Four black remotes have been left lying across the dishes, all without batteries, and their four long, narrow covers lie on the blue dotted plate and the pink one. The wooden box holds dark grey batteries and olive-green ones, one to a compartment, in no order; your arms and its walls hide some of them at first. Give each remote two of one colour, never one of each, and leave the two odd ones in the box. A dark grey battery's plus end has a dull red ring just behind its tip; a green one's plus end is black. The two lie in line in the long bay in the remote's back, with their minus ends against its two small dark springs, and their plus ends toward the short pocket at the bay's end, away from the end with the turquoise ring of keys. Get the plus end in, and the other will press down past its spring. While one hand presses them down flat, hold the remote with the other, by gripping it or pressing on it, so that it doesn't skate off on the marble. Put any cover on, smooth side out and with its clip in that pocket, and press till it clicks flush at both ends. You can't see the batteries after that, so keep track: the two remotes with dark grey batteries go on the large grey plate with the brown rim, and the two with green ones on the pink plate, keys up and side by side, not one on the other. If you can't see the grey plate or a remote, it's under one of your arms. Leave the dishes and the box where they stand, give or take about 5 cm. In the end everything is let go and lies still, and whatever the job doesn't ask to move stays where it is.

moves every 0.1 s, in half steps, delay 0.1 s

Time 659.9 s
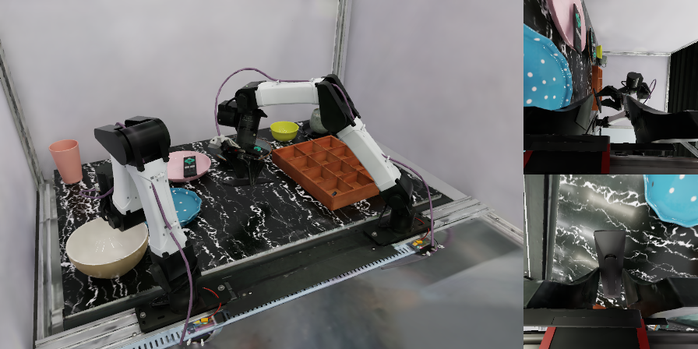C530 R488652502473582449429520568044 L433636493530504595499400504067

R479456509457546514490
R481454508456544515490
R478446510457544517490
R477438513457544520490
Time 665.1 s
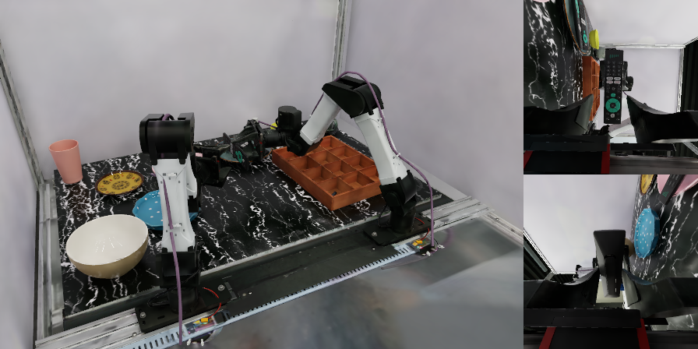C530 R478633520403500476500600502044 L474635511530503595500400504067

R500508500
R500508500
R500508500
R500508500
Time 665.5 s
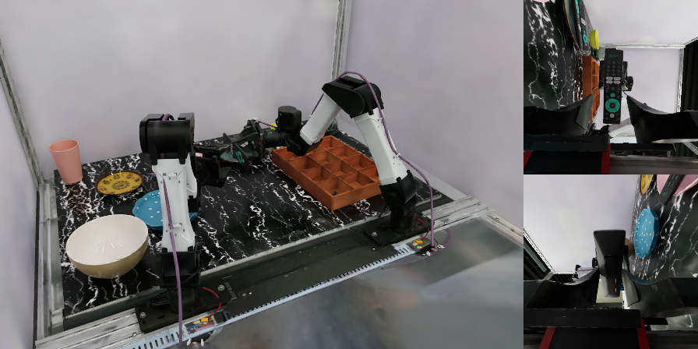C530 R478633520403500476500600502044 L474635511530503595500400504067

R500506500
R500506500
R500504500
R500504500 L508496504
L516496507
L523496510
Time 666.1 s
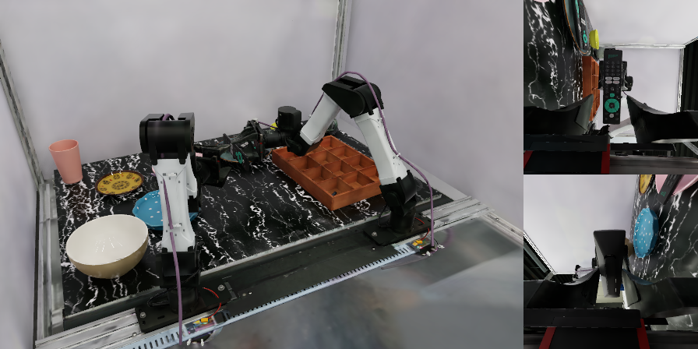C530 R478634520403501476500600502044 L475635511530503595500400503067

L520498509
L515504509
L512508508
L513508510
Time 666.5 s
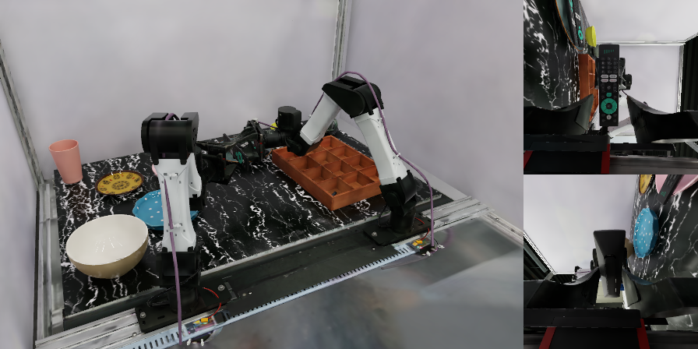C530 R478634520403501476500600502044 L478633512531501595500400501067

L513510510499498498500
L509510508
L502512506
L498506504
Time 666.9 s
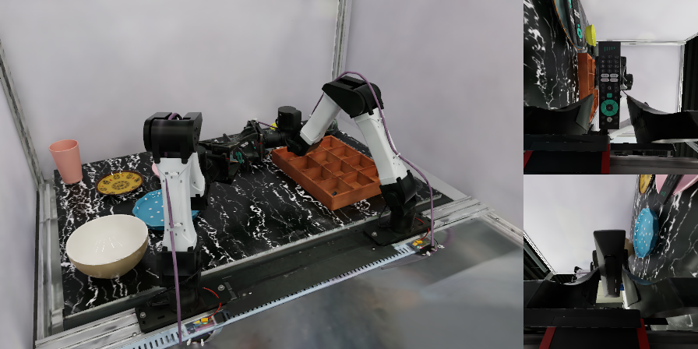C530 R478634520403501476500600502044 L480634513531502595500400502067

hold
hold
hold
hold
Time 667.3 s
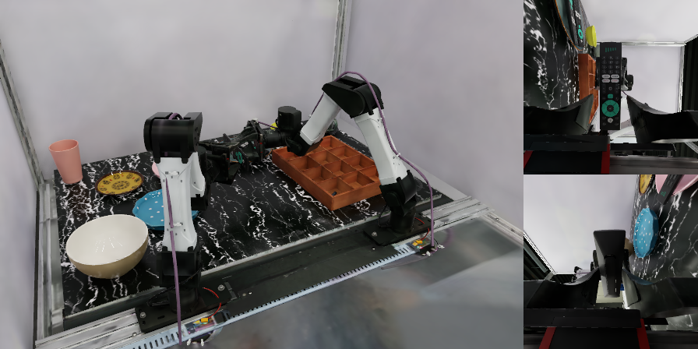C530 R478634520403501476500600502044 L480634513530502595500400502067

hold
hold
hold
hold
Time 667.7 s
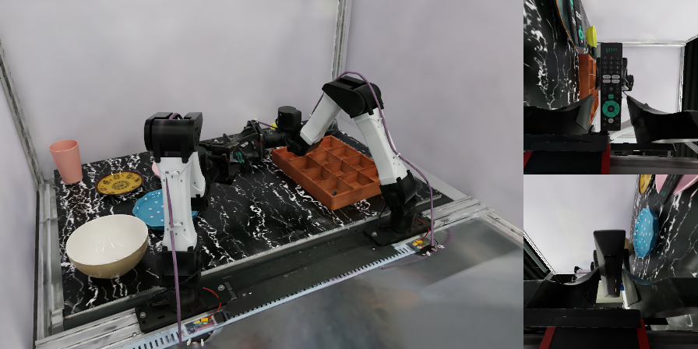C530 R478634520403501476500600502044 L480634513530502595500400502067

L500500500500500500462
L500500500500500500462
L502500499498500501473
L502500499500500500486
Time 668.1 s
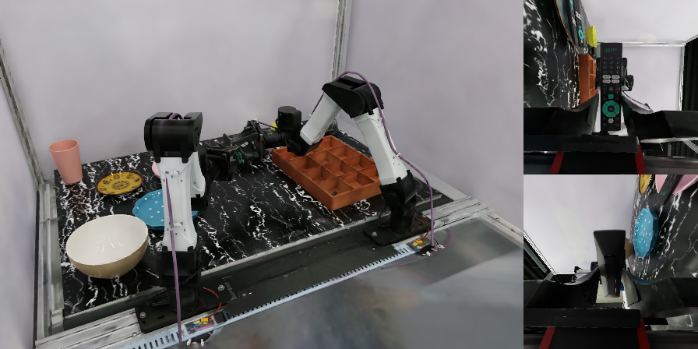C530 R478634520403501476500600502044 L480634513530502595500400502044

L502500499500500500486
L500500500500500500486
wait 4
R500502500500500500522
R500502500500500500522
R500502500500500500519
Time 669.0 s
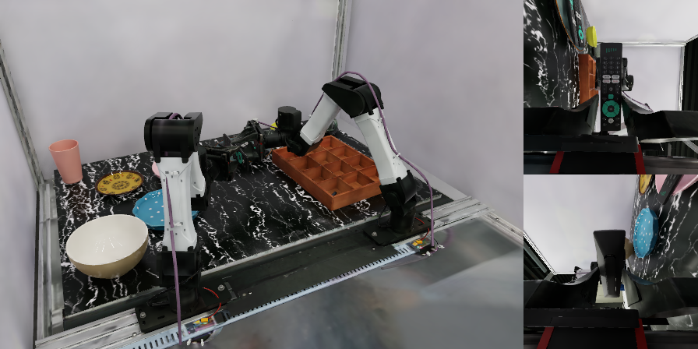C530 R478634520403501476501600501063 L480634513530502595500400502044

hold
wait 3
R520498509
R539498520
R558498527
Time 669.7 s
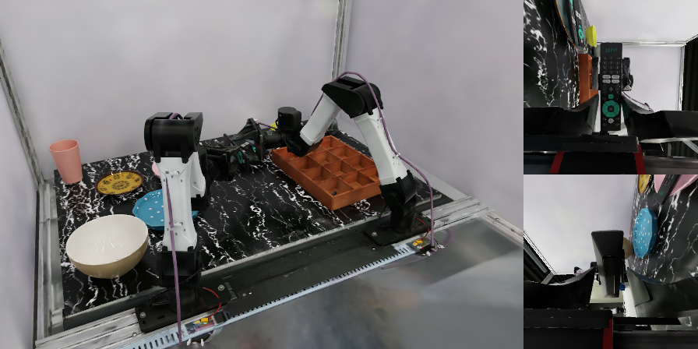C530 R480635521403502477501600501065 L480634513530502595500400502044

R568490533
R567484515515496493500
R562480501529494484500
R561476489540494473505 L474502516494502512490
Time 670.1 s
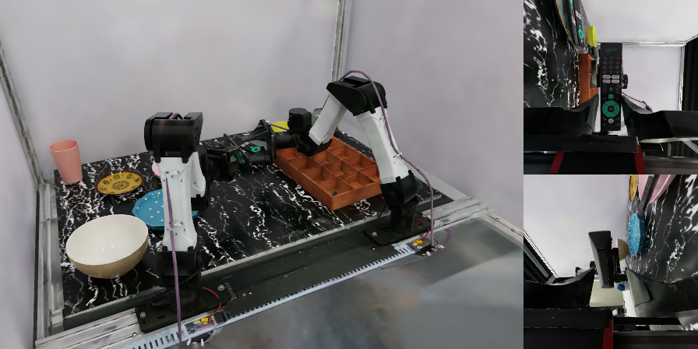C530 R490637528402508481507600505065 L480635513530502595500400502044

R561476486546494468505 L450504530489504524490
R564494487544496462500 L436504542485508538490
R565512494541498459500 L430500541483512549490
R563516498542500456500 L444500530480518555490
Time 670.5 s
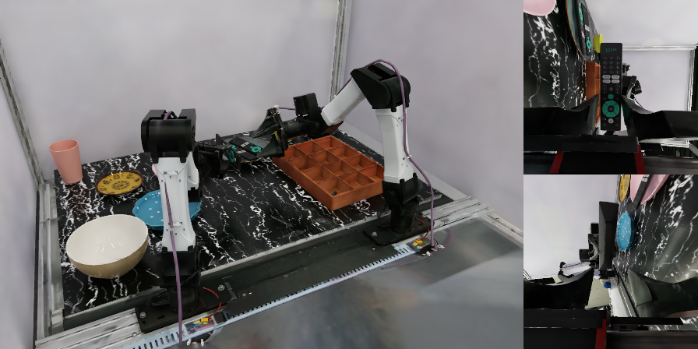C530 R497635527404524484520595524069 L470636520528511595511401508044

R566510498544502456500 L452506523477522557490
R567500500546502458500 L451516519474522557490
R568492501547502459500 L447522517471522557490
R568490504547502459500 L446524516471522557490
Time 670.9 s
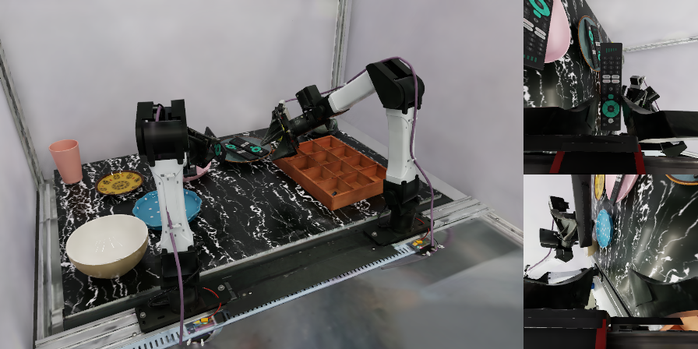C530 R507639527413548494541581543069 L460633529528528592540410516044

R569490506547502459500 L443528515470522558490
R569488506547502459500 L443538515467520558490
R568486507547502459500 L440550512463520556490
R566482508548502461500 L439552511463518556490
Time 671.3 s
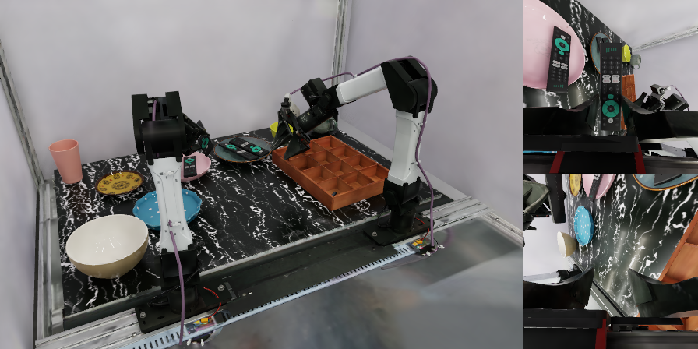C530 R516641528424564507557560556069 L451633536525544586563425520044

R566482508548502461500 L434548510464516555490
R565482504548502461500 L431542510466516556490
R564488500547502459500 L428538510466514556490
R568494499546502458500 L425534509466514556490
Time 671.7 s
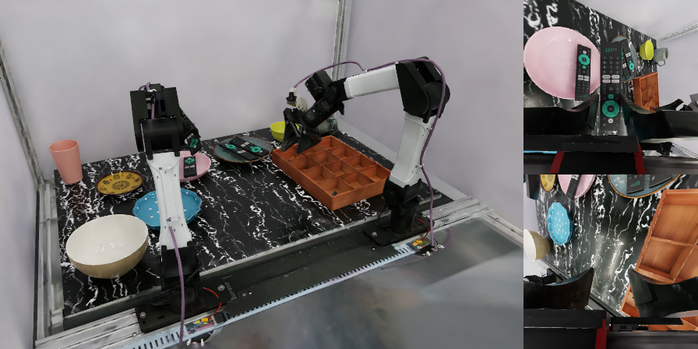C530 R524639530436572525566535566069 L441635542516559579581447523044

R572502496543504455500 L425532509466514556490
R576506498540504454500 L425540506466514556490
R574504499542504456500 L426548504466514556490
R558502499530504468500 L440568492463514556490
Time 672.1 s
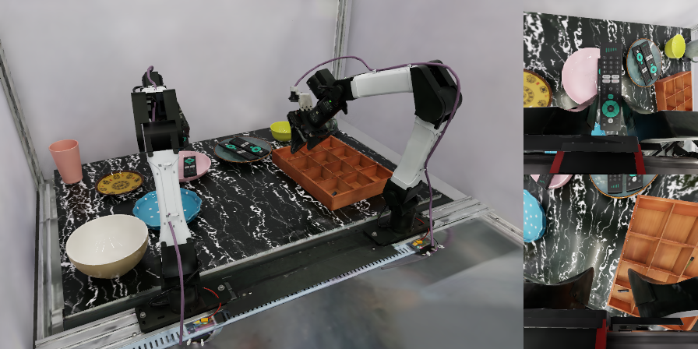C530 R532640531449576539571512570069 L432637548504568573592469523044

R540498498521502478500 L453576487464512555490
R524496498510502487500 L470564478470510542490
R515496496504500492500 L485554479477510529490
R510496490 L496538485487508519490
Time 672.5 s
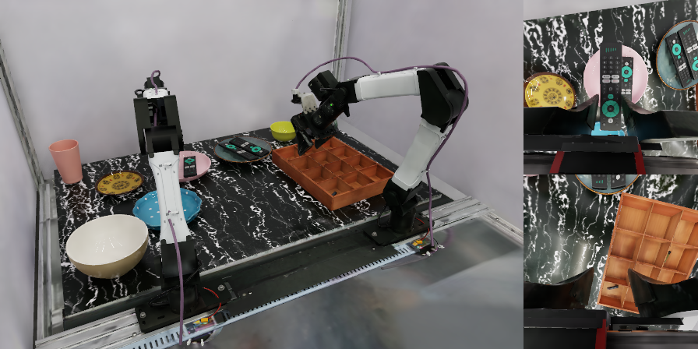C530 R536640532456577547573500569069 L425648547491577563597492523044

R508496488 L501532492493508513490
R506494488 L502534493493506511490
R504494492 L504540492493506508490
R502494496 L505536493495506507490
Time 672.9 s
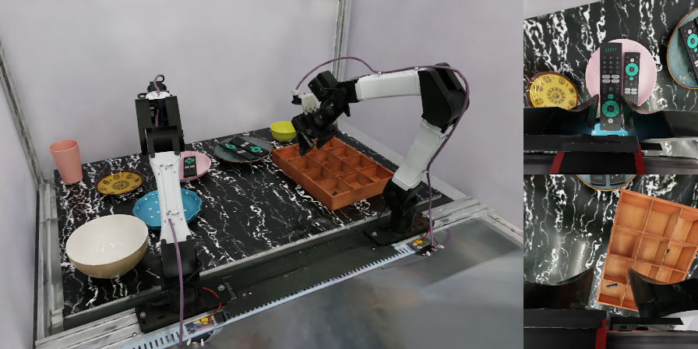C530 R537640530457578546572499569069 L424651547489578561598497522044

L506536495495506507490
L506536495495506507490
L507534497495506507490
L507532497497504505490
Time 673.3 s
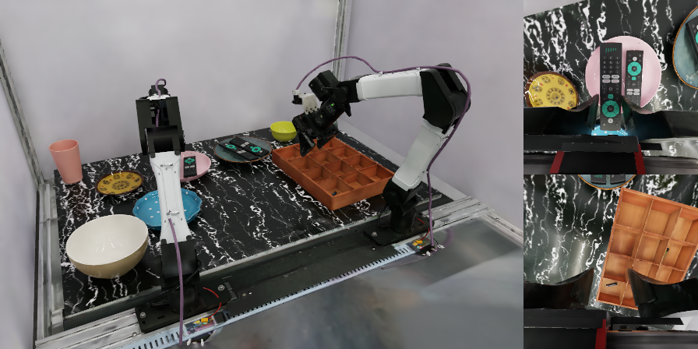C530 R537640530457578546572499570069 L424654547488578561598499521044

R497498503 L508530494495504504490
R497498503 L507526492495504504490
R497498503 L505520493497504503490
L506518495497504503490
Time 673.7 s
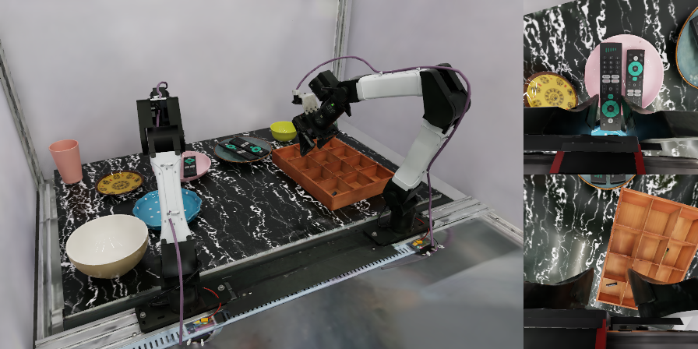C530 R537640530457578546572499570069 L424655547487578561598500521044

L507518492496504501490
L507516492496504501490
L507514492496504501490
L506510495
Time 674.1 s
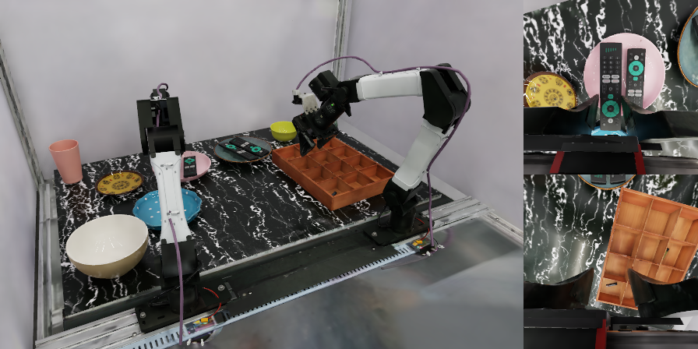C530 R537640530457578546572499570069 L425657546487579560598500520044

L504504499
hold
hold
hold
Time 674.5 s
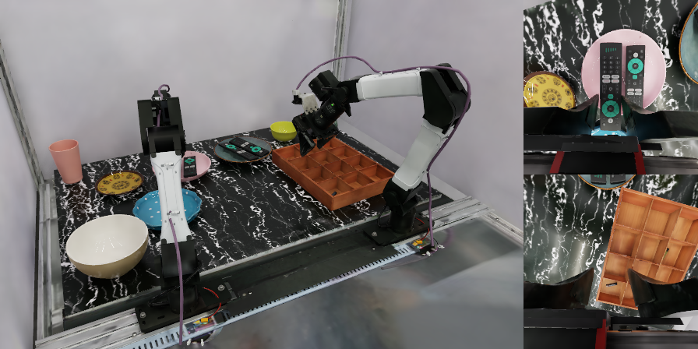C530 R537640530457578546572499570069 L425657546488579560598501519044

hold
L500506500
L500510500
L500516500
L500522500
L501522502
L501522502
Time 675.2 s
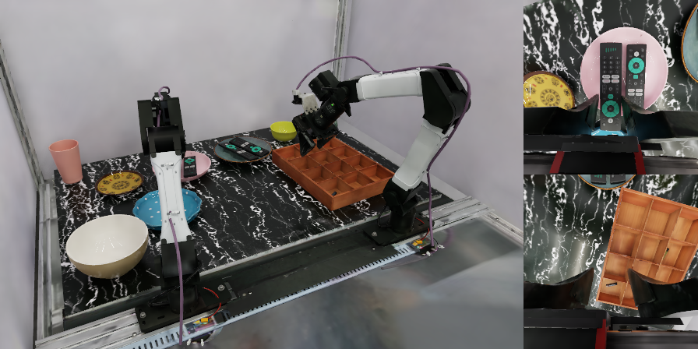C530 R537640530457578546572499570069 L425660546488579560598501519044

L501522502
L501522502
L500520503
L500520503
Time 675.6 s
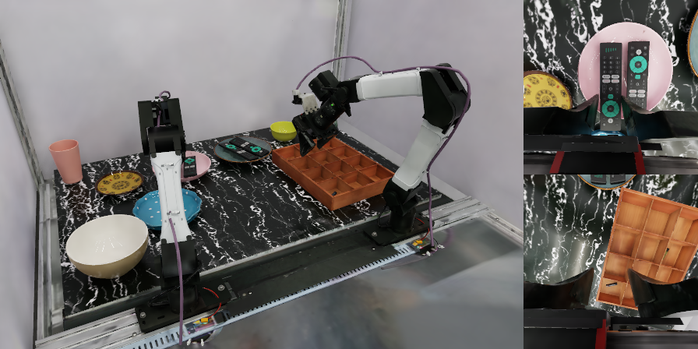C530 R537640530457578546572499570069 L425663546488579560598501519044

L500514503
L501510502
L501504502
hold
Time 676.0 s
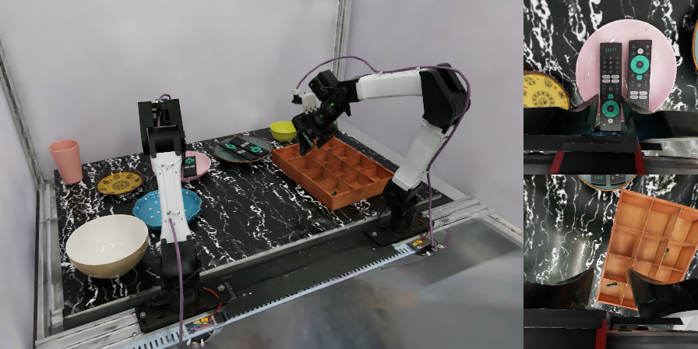C530 R537640530457578546572499570069 L425664546488579560598501519044

hold
hold
L500502500500498500514
L502502499500498500511
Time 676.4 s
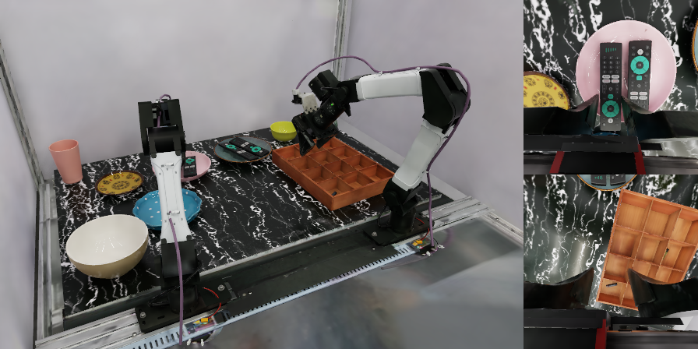C530 R537640530457578546572499570069 L425664546488579560598501519044

L502502499500498500510
L500504497
L501504494
L499502496
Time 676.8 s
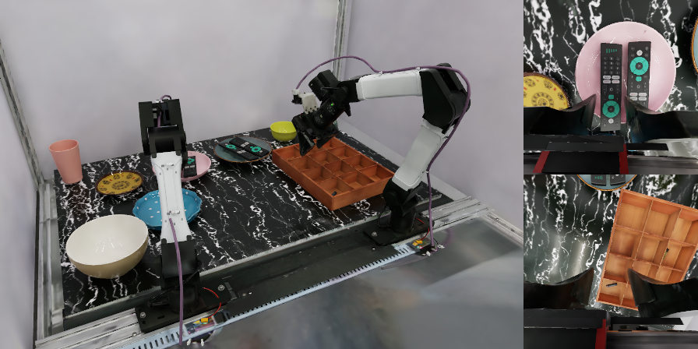C530 R537640530457578546572499570069 L426665546487579561598501519055

L501484486
L505466478
L506450469
L508426465
L508402465
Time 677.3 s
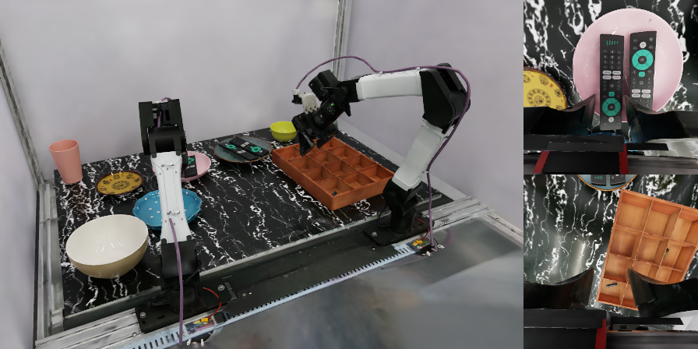C530 R537640530457578546572499570069 L426664543487580558598502519055

L508392465
L509408444506498501515
L507430420502494499515
L508450398499492498511
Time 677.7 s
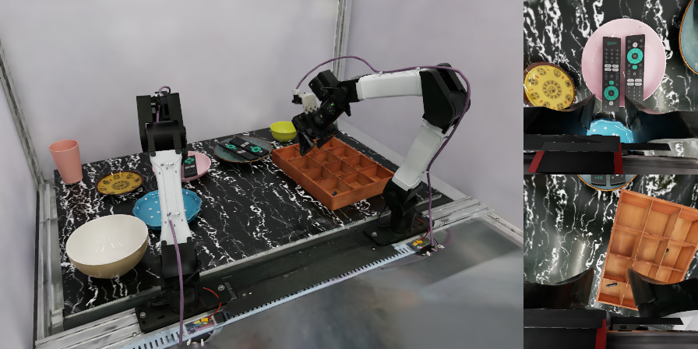C530 R537640530457578546572499570069 L428655536487579559598502520069

L500454430503492500500
L495448437506492501500
L494446438510492502500
L496450419508490501500
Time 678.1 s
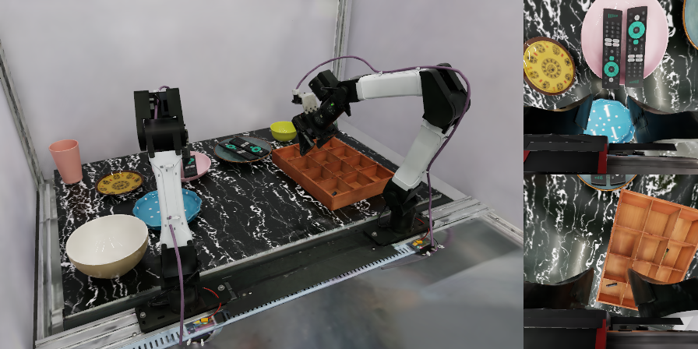C530 R537640530457578546572499570069 L430653522486581556598502521069

L492450439508490501500
L486444445513490503500
L485448440511488501500
L489460414506488501500
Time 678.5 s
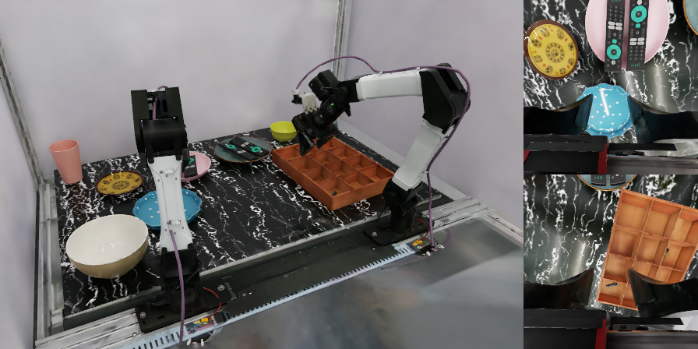C530 R537640530457578546572499570069 L431649512484580557597502524069

L488460435507490499500
L490458436508490501500
L493464428506490501500
L495472414502488499500
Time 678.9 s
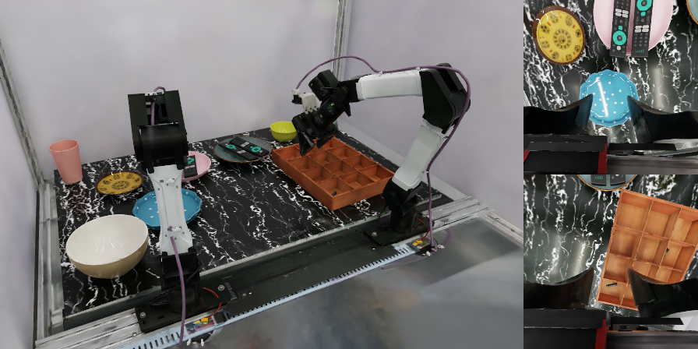C530 R537640530457578546572499570069 L430645502482579559596502527069

L493470431503490500500
L492470439503490500500
L493480444499492498500
L496490441496492498500
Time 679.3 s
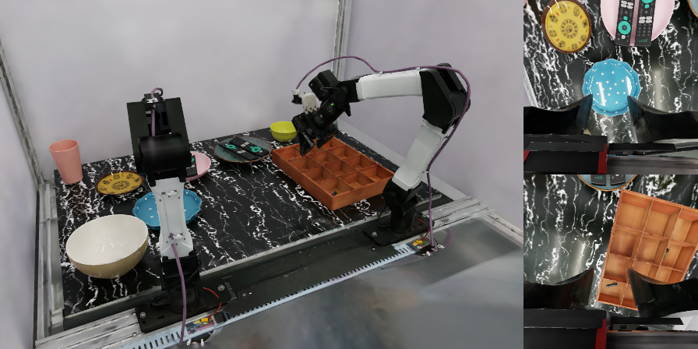C530 R537640530457578546572499570069 L430641494479577560595502530069

L494488445496492498500
L497488451497494497500
L496490457499494498500
L497492461497494497500
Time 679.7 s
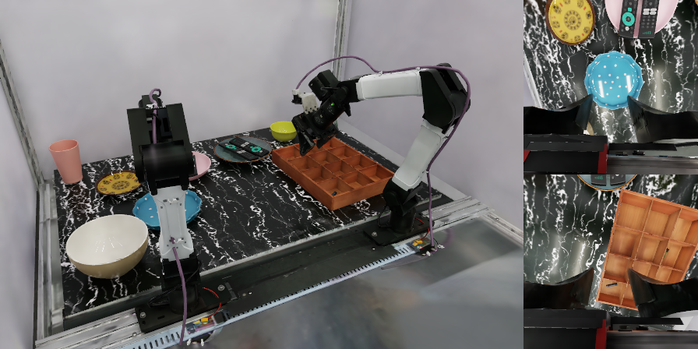C530 R537640530457578546572499570069 L430640489478577560595502532069

L499494464497494497500
L498492466497494497500
L498494466497494497500
L498494468
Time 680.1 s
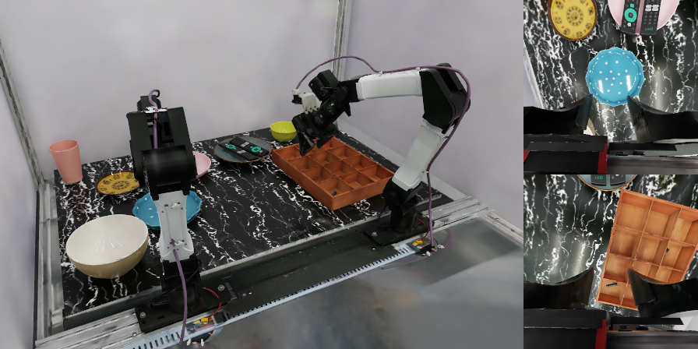C530 R537640530457578546572499570069 L430640486478577560595502532069

L498494476
L498496481
L497498484
L497498484
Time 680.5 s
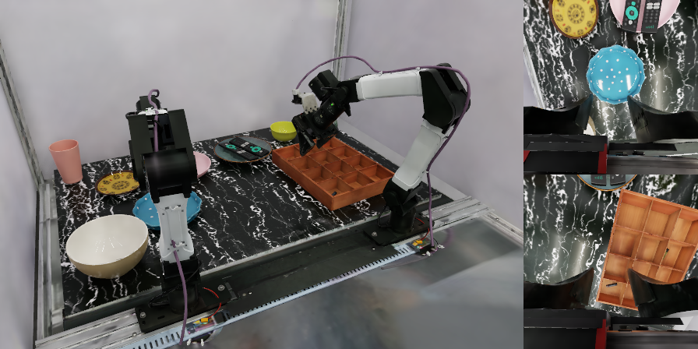C530 R537640530457578546572499570069 L430639486478577560594502533069

L497498484
L499498486
L500498490
L502500496
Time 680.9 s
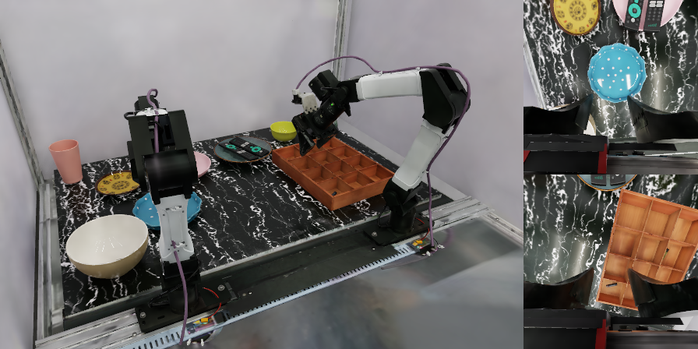C530 R537640530457578546572499570069 L429639484477578559594502534069

hold
hold
hold
hold
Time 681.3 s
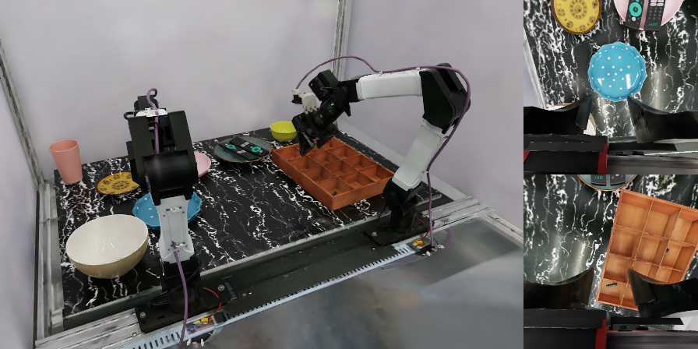C530 R537640530457578546572499570069 L429639484477578558594502535069

hold
hold
hold
hold
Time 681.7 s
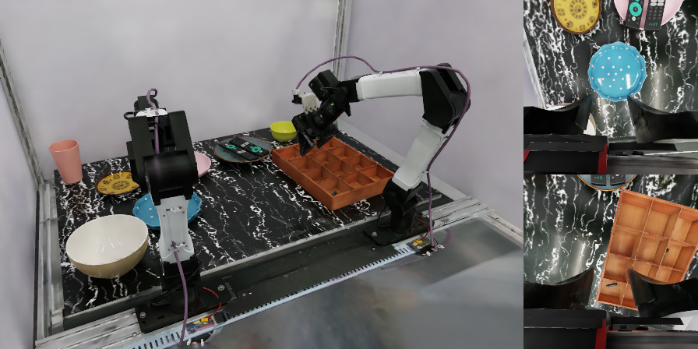C530 R537640530457578546572499570069 L429639484477578558594502535069

hold
hold
hold
hold
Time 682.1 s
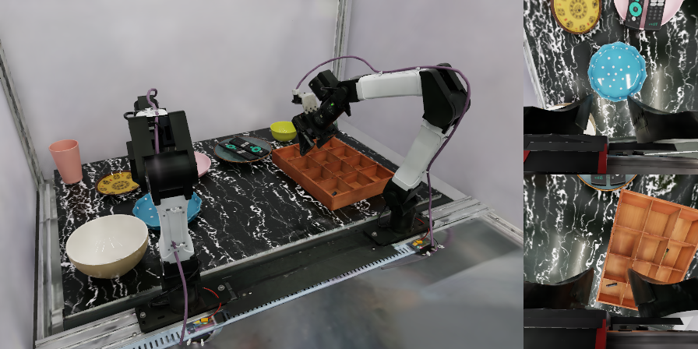C530 R537640530457578546572499570069 L429639484477578558594502535069

hold
hold
hold
hold
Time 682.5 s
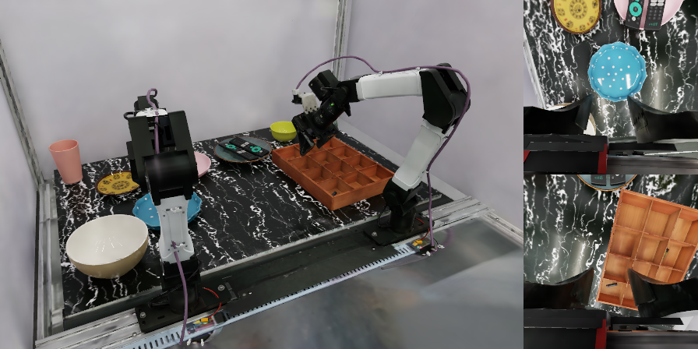C530 R537640530457578546572499570069 L429639484477578558594502535069

done
